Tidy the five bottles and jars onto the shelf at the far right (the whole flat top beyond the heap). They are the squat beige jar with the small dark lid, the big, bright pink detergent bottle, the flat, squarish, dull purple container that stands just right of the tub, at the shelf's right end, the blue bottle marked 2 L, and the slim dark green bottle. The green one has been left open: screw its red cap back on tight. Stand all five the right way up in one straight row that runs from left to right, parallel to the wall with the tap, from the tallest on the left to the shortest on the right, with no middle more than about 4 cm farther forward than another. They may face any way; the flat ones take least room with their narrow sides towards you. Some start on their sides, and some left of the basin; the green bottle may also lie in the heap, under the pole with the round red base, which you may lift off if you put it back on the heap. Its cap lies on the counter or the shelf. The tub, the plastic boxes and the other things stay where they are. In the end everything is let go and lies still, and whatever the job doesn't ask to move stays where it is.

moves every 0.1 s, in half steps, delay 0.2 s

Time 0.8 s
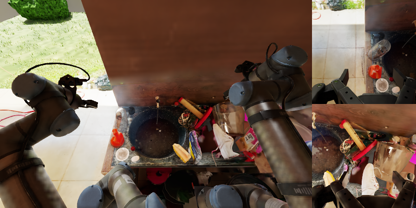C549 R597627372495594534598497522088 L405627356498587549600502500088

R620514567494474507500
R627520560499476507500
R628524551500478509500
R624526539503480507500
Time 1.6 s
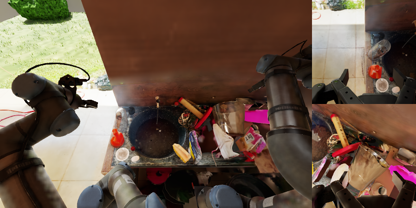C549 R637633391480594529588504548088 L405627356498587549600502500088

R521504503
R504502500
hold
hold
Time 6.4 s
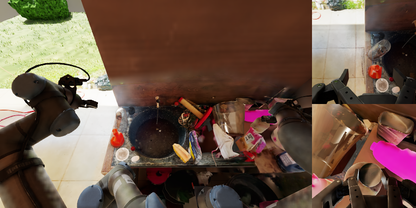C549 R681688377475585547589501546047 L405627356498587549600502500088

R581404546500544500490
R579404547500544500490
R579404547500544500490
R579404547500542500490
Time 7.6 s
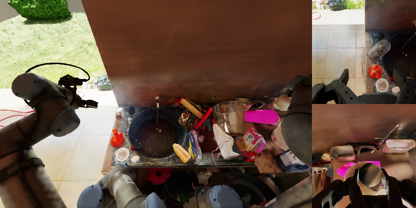C549 R713650395507585552599500487047 L405627356498587549600502500088

R623574531497534499490
R674616537496548500490
R707650536496558500490
R712672524500564500490
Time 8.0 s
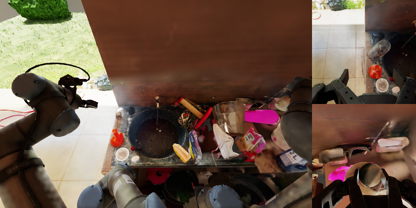C549 R726658399514585550596500474047 L405627356498587549600502500088

R702682507502564499490
R673674492504558498490
R635644485504546498490
R582596486504530498490
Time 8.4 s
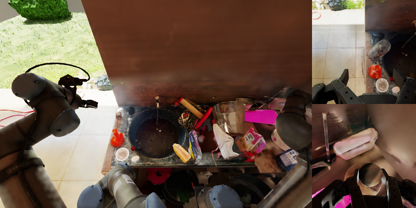C549 R763689403532586541579500439047 L405627356498587549600502500088

R536544492502514499490
R509512496
hold
hold
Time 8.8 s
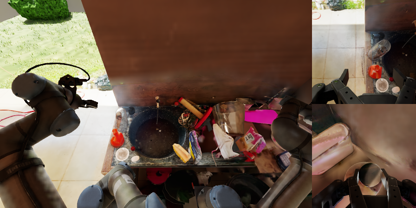C549 R777705401539585536567500426047 L405627356498587549600502500088

hold
R503508501
R502518499
R502518499
R499514498
R499508498498500501520
R500504500498500501520
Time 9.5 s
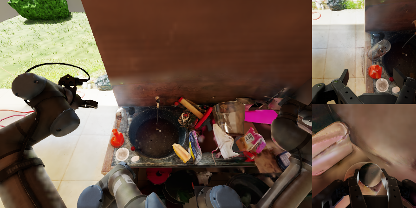C549 R777707401539585536567500426047 L405627356498587549600502500088

R500502500498500501520
R498502501500500500514
hold
hold
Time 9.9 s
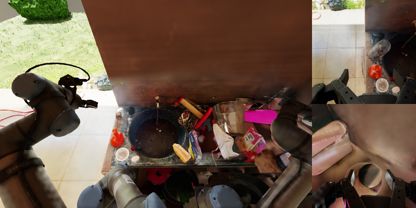C549 R778707401539585535567500426066 L405627356498587549600502500088

R501494502
R501494502
R501496502
hold
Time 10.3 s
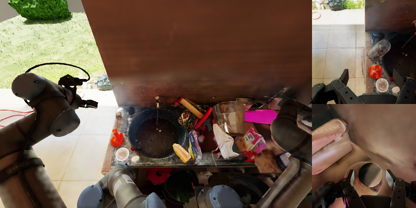C549 R777708401539585535567500426066 L405627356498587549600502500088

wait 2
R488474488
R476448478
R458412467502512508500
R449398467503526516500
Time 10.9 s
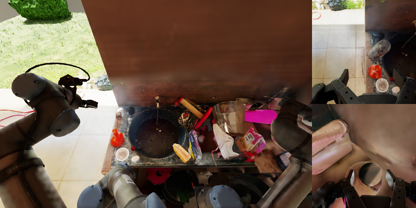C549 R776706400539585535567500426066 L405627356498587549600502500088

R433394461505536524492
R427400457505536524492
R422404452505536524492
R421406453505536524500
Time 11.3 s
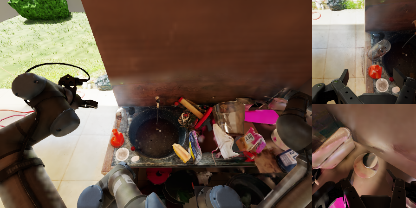C549 R766688393535588531554508416063 L405627356498587549600502500088

R419406454505536524500
R419406454505534524500
R421406453505534524500
R421406455505536524500
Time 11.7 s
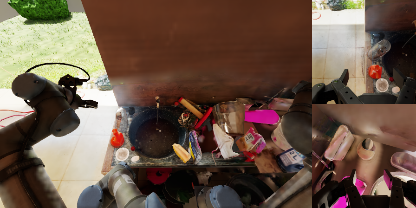C549 R752670385528592527532517407058 L405627356498587549600502500088

R421406455505536524500
R420406456505536524500
R451438470502522514500
R479472488501510506500
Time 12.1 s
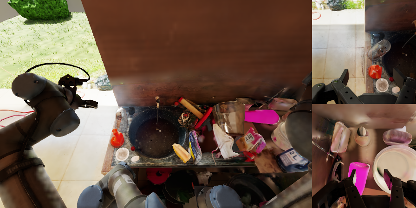C549 R737653377519595524507523403058 L405627356498587549600502500088

hold
hold
hold
hold
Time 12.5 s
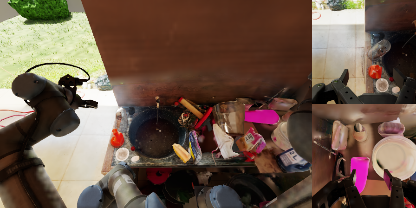C549 R733647374517596524499524403058 L405627356498587549600502500088

hold
R472542531499500507500
R396638599491498524500
R293750666480498542500
R333696625482498533500
R297706604476500533500
R284700577472500531500
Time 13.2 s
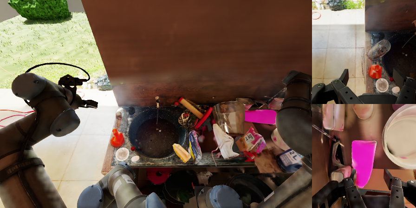C549 R711674393501599517497517402058 L405627356498587549600502500088

R309674563476500524500
R392596524485500511500
R465534505495500504500
R471524505
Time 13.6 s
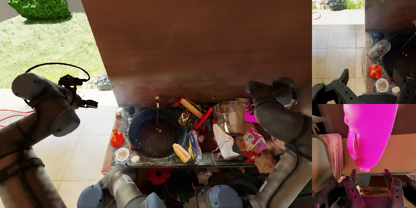C549 R678705406484599503495502400058 L405627356498587549600502500088

hold
hold
hold
R500512504498504496492
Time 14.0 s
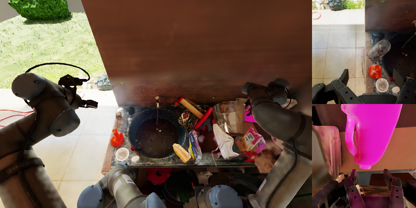C549 R674709407482598501495500400058 L405627356498587549600502500088

R498522510498510492492
R494528516498512490493
R496518511499508494500
R496520506
R496526502
